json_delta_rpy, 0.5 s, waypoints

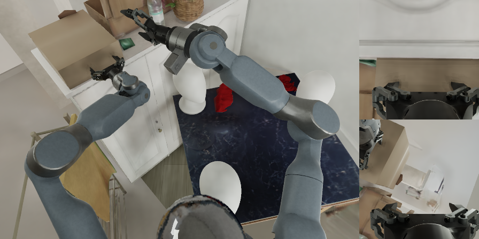R 696 77 696, 74 68 -5, -24 32 92, 103. L 824 252 466, 87 47 -14, -48 88 0, 103. Camera -8 8 1117, 58 -4 -82, -17 -98 -8

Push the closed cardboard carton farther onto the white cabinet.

{"right": {"position": {"x": -0.5, "y": -0.1, "z": 0.2}, "rotation": {"roll": 0.0, "pitch": 0.0, "yaw": -0.2}}, "left": {"position": {"x": -11.1, "y": -1.8, "z": 11.9}, "rotation": {"roll": 0.3, "pitch": 0.2, "yaw": -0.5}}}
